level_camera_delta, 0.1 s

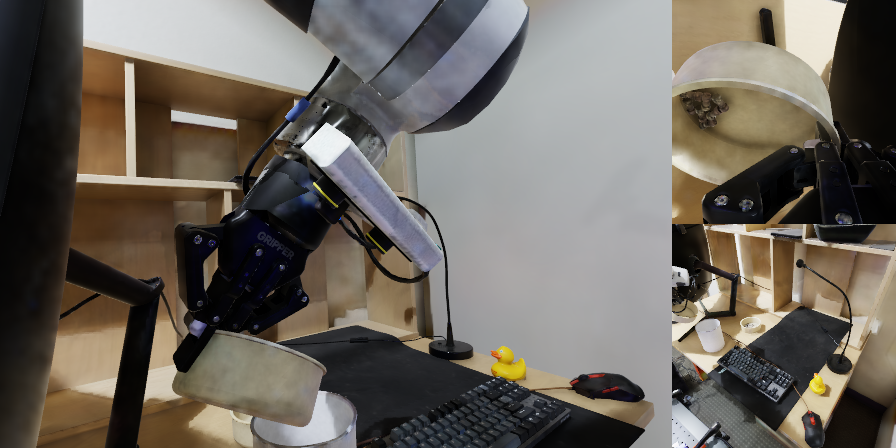R -113 80 254, -57 81 -14, -56 -50 -66, 6. Camera 331, 0 -5 100, 100 5 0

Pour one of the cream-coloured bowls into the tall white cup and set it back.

R499500502500500500494
